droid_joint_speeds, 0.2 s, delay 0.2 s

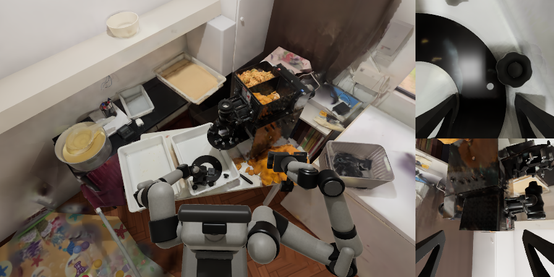R joints 49 77 126 -137 16 -68 -81, 279 -258 561, 77 -3 -63, 2 100 -2, 89. L joints -21 29 -54 -75 -15 13 -47, 395 62 19, -3 -43 -90, -100 6 1, 67. Camera -146 0 1324, 54 4 -84, 3 -100 -2

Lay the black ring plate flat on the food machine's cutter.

[0.00, 0.00, 0.00, 0.00, 0.00, 0.00, 0.00, 0.01, 0.01, -0.04, 0.04, 0.06, -0.02, -0.03, -0.01, 0.70]
